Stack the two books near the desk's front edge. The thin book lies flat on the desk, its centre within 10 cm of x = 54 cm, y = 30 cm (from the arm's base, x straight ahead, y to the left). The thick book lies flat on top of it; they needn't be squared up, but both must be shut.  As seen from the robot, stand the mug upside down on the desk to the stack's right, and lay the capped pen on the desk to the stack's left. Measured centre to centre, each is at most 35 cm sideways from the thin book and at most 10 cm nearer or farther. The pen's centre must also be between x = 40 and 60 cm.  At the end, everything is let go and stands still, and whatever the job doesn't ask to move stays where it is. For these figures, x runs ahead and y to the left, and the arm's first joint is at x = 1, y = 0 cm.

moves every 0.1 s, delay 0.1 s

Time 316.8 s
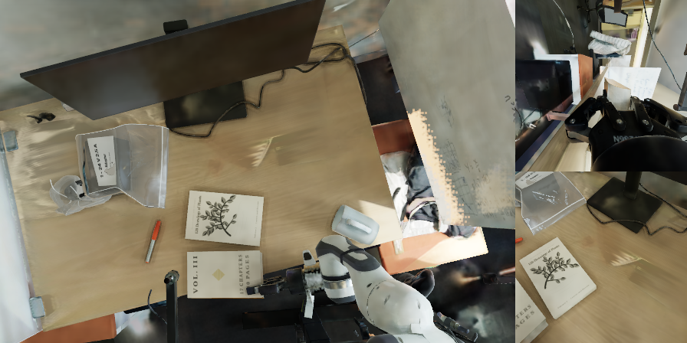C585 R492835188403513479488401498043e578712175

R493459516502509510490
R489464524502514508490
R486467529502519506490
R484471531503522505490
R484476530503523503490
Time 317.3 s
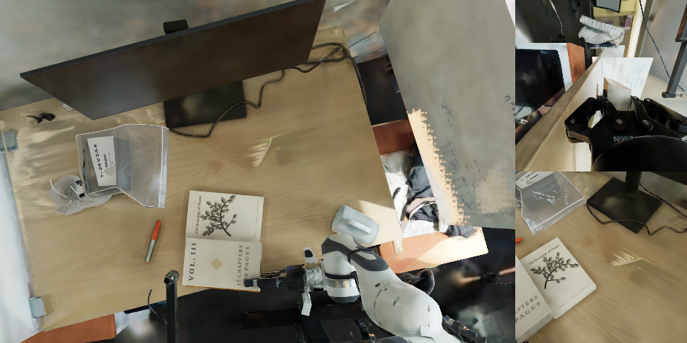C585 R488828197400505495495400500043e581711174

R485479530503523502490
R486481530503523501490
R487482530504523500490
R487483530504523499490
R488484528503522499490
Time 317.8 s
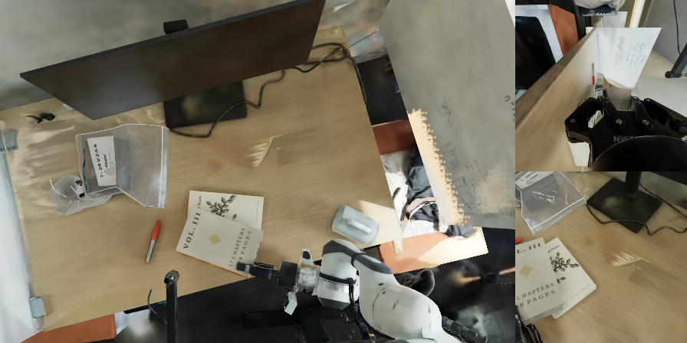C585 R483825210403504523496400501043e581710174

R488485527503521499490
R492487517503514499490
R495490508503509499490
R498492501503505499490
R500493499503503499490
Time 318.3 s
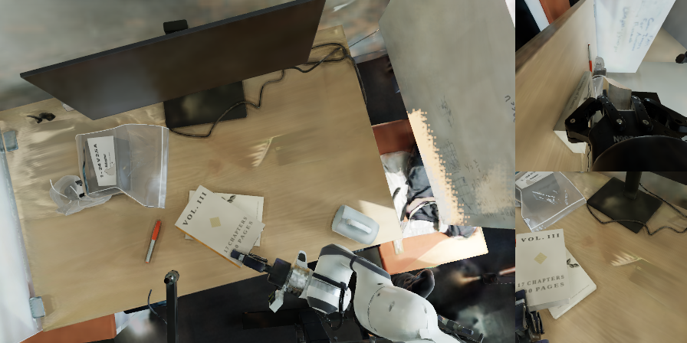C585 R480823217407504538497400501043e581710174

R499493498503503499490
R499493498503502499490
R498493498503502499490
R499494498
R499496499
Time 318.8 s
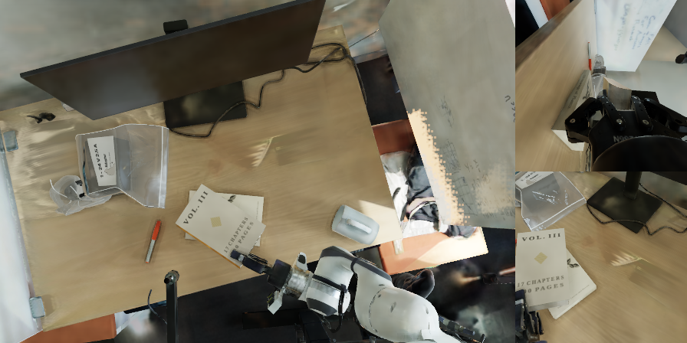C585 R480822217409503540496400499043e582709173

R500497499
R501497500
R501498500
R501498500
hold
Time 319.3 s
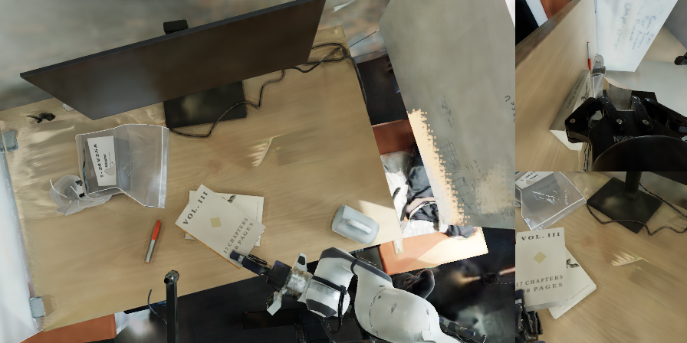C585 R480821217409503540495400498043e582709173

hold
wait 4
R501510502499500498490
R501519503500501495490
R501525503500501495490
R500529503501501495490
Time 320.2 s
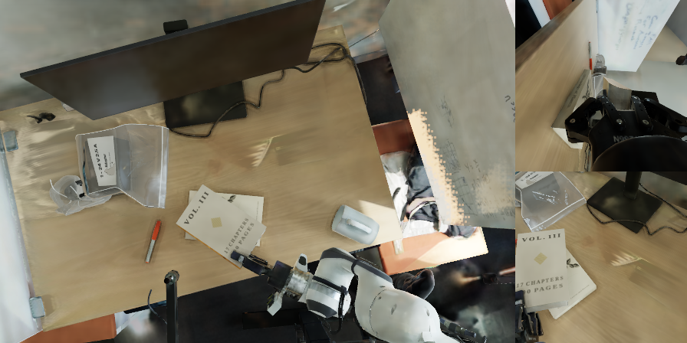C585 R481823217409506541493400499043e582709173

R498529503502500496490
R496529503502500497490
R495524503
R495519503
R495515502
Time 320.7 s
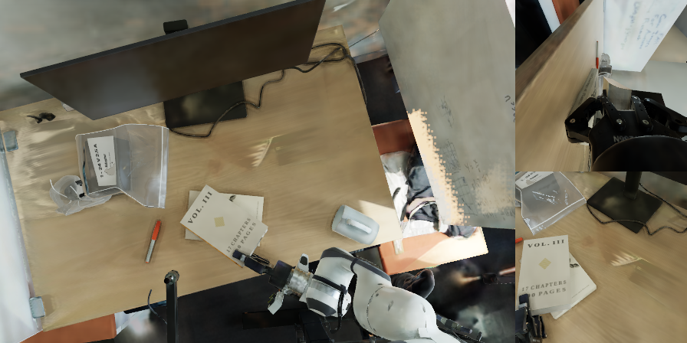C585 R482828217409509542490401499043e581711174

R495513502
R496511502
R497508501
R498504500
hold
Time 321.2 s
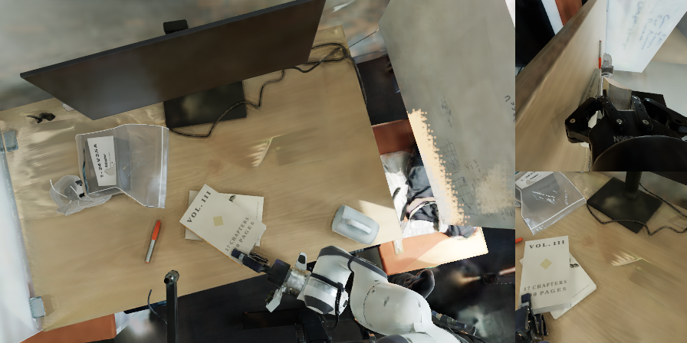C585 R480831217409509541489401498043e580714176

hold
R501498500
R501498500
R501499500498500498490
R501501499497500495490
R501501499497500495490
R500497499498499496490
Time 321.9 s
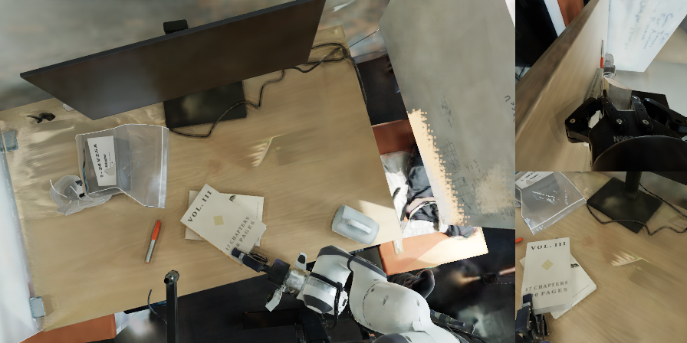C585 R481832218410511542487401499043e580715176

R500498498498499497490
R500498497498499497490
R500499497498500498490
R500499496498500498490
R501499496498500498490
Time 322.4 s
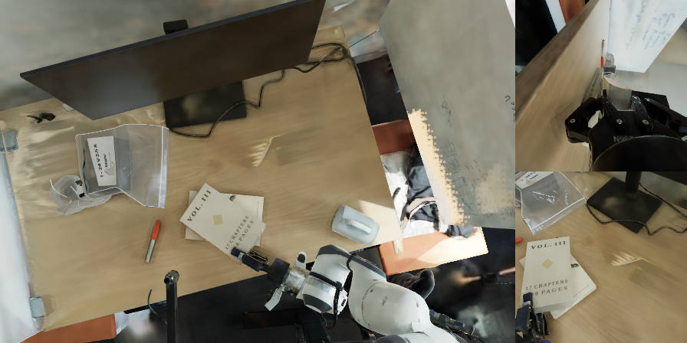C585 R480832218410512542486401498043e579713176

R501500497
R501500497
R501501497
R501502497
R501503497498499500540
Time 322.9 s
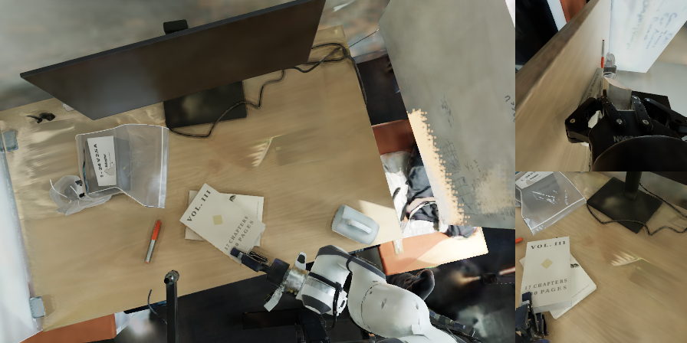C585 R480831218410514542484401499043e578712175

R501503498499499500540
R501503498499499500540
R501501499499500501536
R501500500500500501527
R501500500500500501517
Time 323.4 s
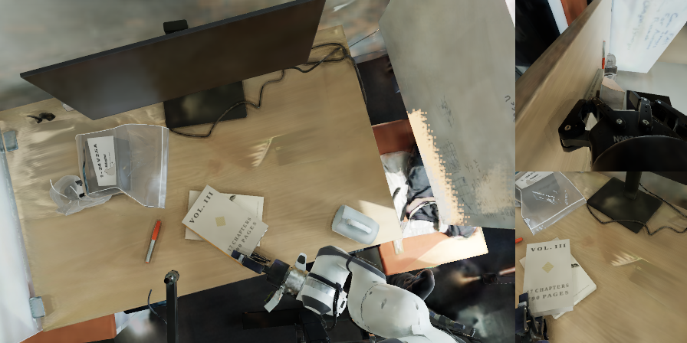C585 R480832217410515541484401500080e578712175

R501500500500500501507
hold
hold
hold
hold
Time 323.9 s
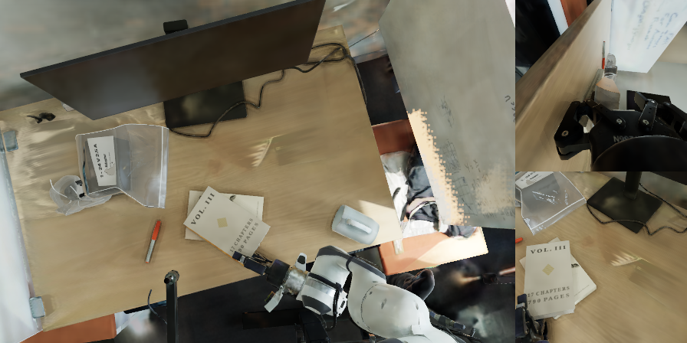C585 R480832217410515541484401500088e578712175

hold
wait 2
R500505501497500493500
R500510501494500486500
R506513498492500481500
R510511496491500479500
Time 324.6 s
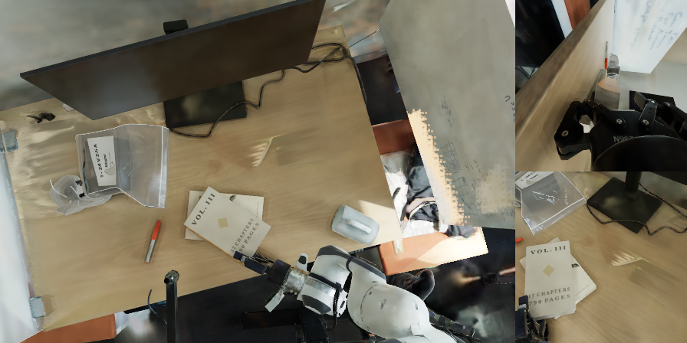C585 R482835217411522541478403504088e577709174

R519502491492500483500
R526495486494500487500
R528476487492502490500
R529460488489504490500
R540450497481509493460
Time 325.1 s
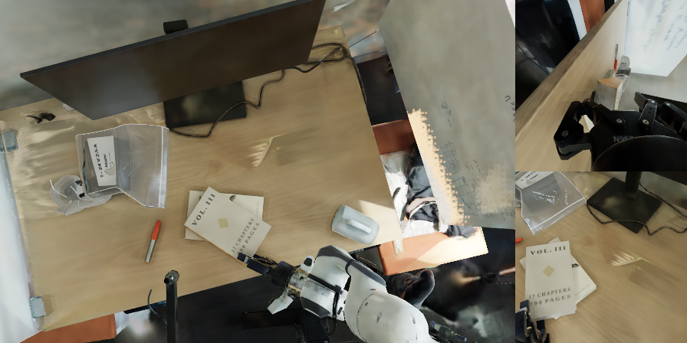C585 R488833214415537537465407512088e574697168

R550442503475513496460
R565453509469517500460
R577467511466519504470
R582481513465521507480
R583490514464522509491
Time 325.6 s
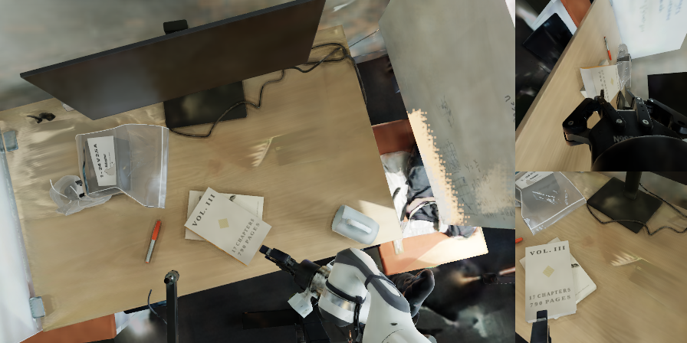C585 R509816220420547537475417550043e576680153

R582495516464523510500
R579495518465523511500
R576493523465523511500
R575490526466523512500e512499493
R575489528466523512500
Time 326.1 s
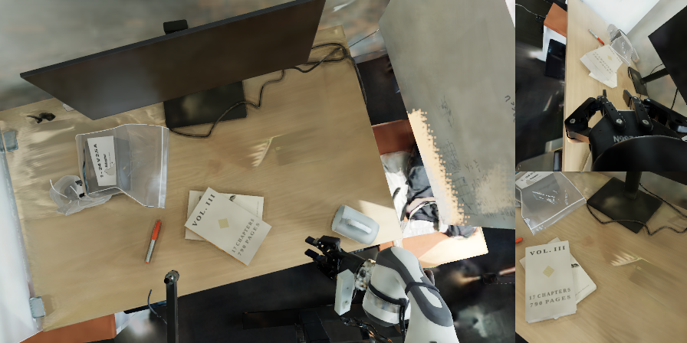C585 R537814225423553536500444583043e582676146

R575489529466523512500
R575492529466523512500
R575495530467523513500
R562509526473519511500
R548524523480515509500
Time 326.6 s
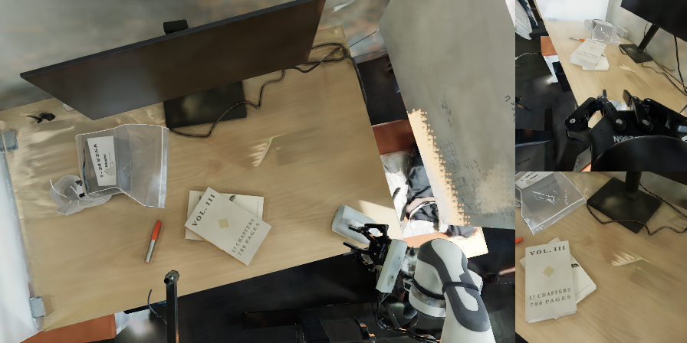C585 R568809233425558534533489594043e587677145

R527528517488509506500
R512526513493505504500
R504518511497502503500
R503511511
R503507510
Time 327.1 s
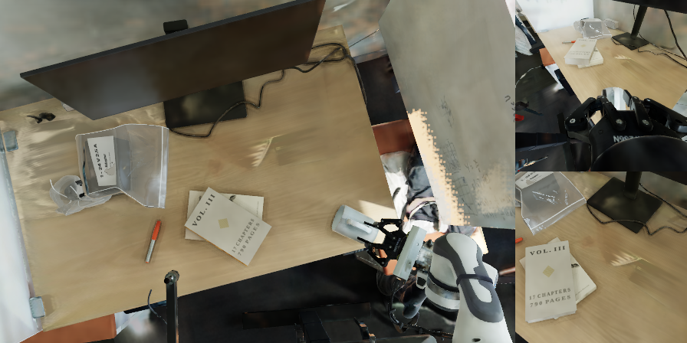C585 R574815235425558533540501591043e591681148

R503505510
R502505508
R501505505
R500504503
R499502501
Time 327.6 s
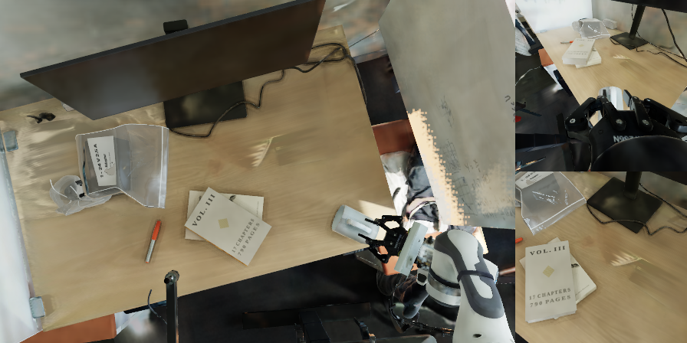C585 R575816237425557533541501591043e592683149

hold
hold
R500498499
R501498499
R501498499
R501499499
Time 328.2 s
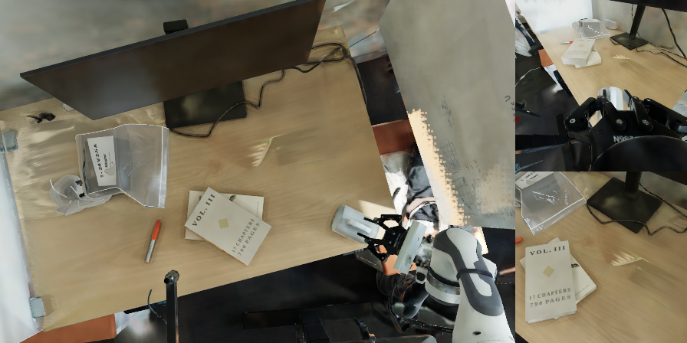C585 R574816237425557533541501591043e593683150

R501499498
hold
hold
hold
hold
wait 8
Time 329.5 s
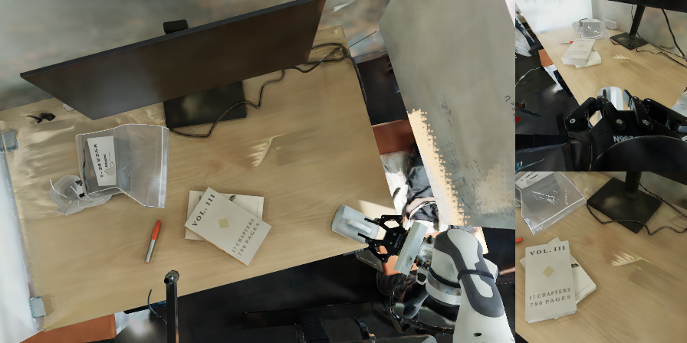C585 R575816237425557533541501591043e593683150

hold
hold
hold
R500511501500501500488
R500521501500501500488
R500531501500501500491
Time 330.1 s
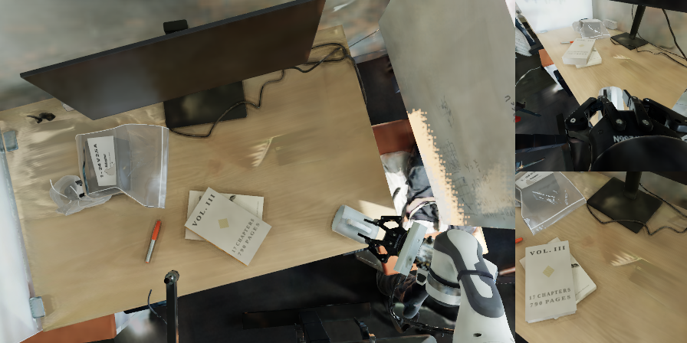C585 R574817236425557533541501591031e593684150

R500538502
R500537505
R501534508
R501526510
R502518512501503501500
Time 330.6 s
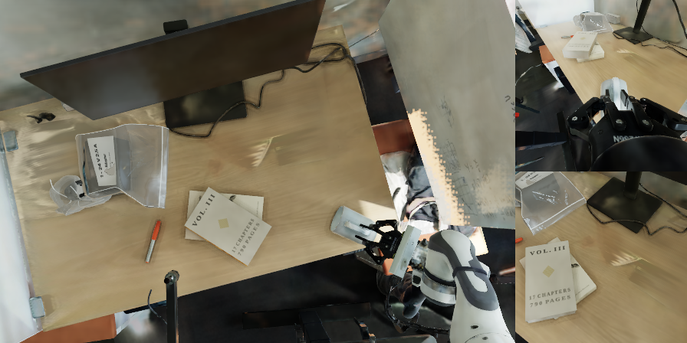C585 R574825234425558532540501592031e595687152

R502511513501503501500
R502508513501503500500
R502507512
R501507512
R500507510
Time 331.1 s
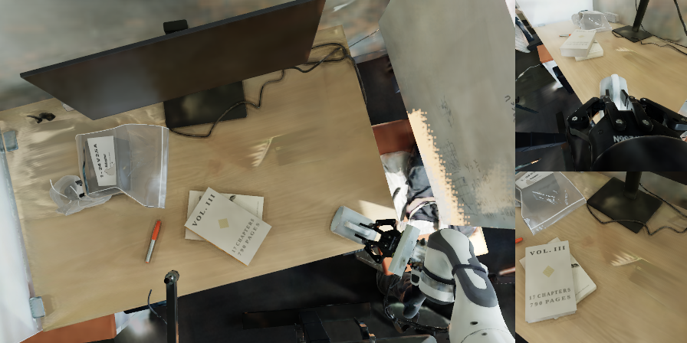C585 R575827235426558533541501591031e596689154

R499507507
R499505504
R499503502
hold
hold
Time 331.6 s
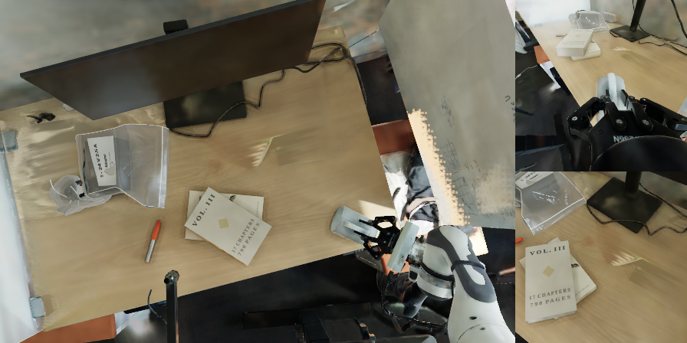C585 R574829237426557534542501591031e597691155

R501498499
R501498498
R501498498
R501498498
R501498498
R501498498
R501498498
R501498498
R500498498
R499498498
R499498498
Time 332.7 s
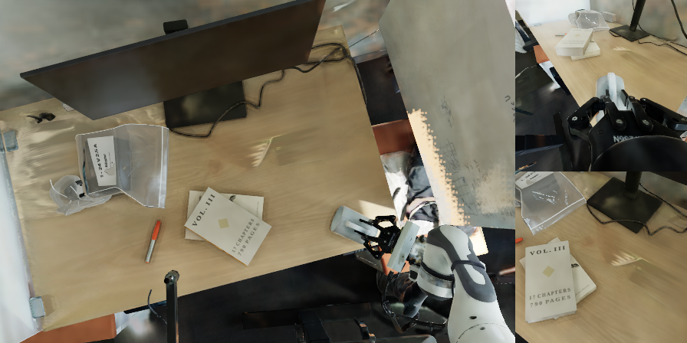C585 R575829237426558534542500591031e597691155

R499499498
R498499497
R498500497
R499500498
hold
hold
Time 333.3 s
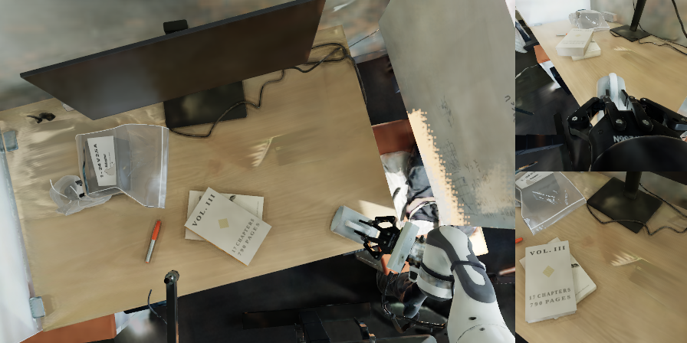C585 R574829237426558534542501591031e597691155

hold
hold
R500499500500500501468
R500499500500500501468
R500499500500500501472
R499499500501500501482
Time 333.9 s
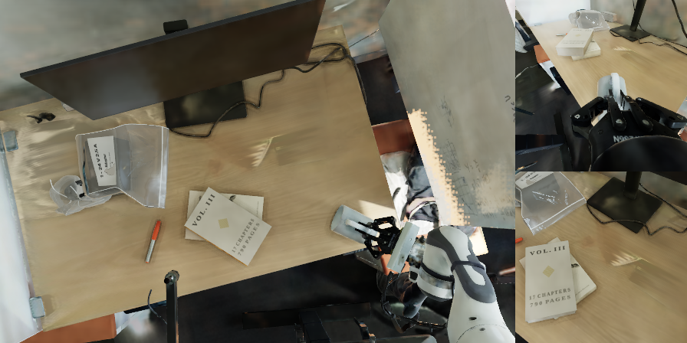C585 R575829237426558534542501591016e597691155

R499499500501500501483
R499499500501500501483
R499499500501500501483
hold
hold
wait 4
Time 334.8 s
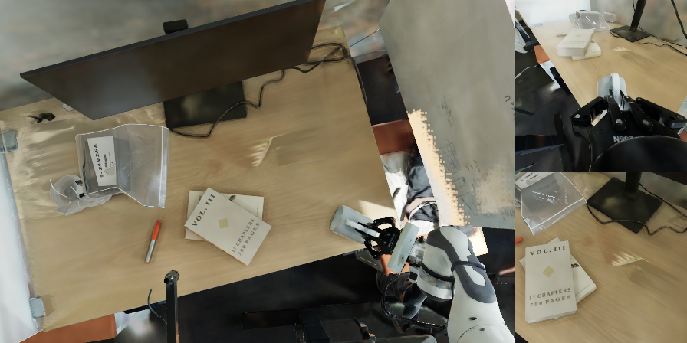C585 R574829237426557534542500591016e596690155

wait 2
R501500502
R501500502
R501500502
R500500502
R500500502
R500500502
R499484502497499492490
R498467503495498484490
R488463506492496473490
R476462507489495465490
R463470509487495461490
R455479509487496459490
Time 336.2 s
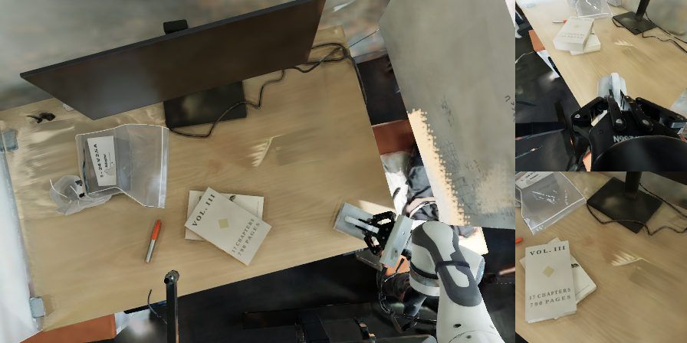C585 R572823240437573528538497592016e586683153

R456487510488497459490
R461493512490497459490
R466494515492497459490
R468493520494498460490
R467490526495498461490
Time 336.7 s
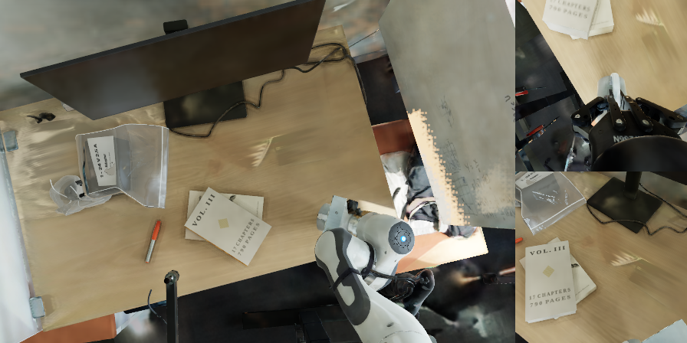C585 R553821242484599505527499596016e559678153

R464490532496497461490
R464493534495496461490
R464497537494495461490
R472508536494495460490
R479517535495494460490
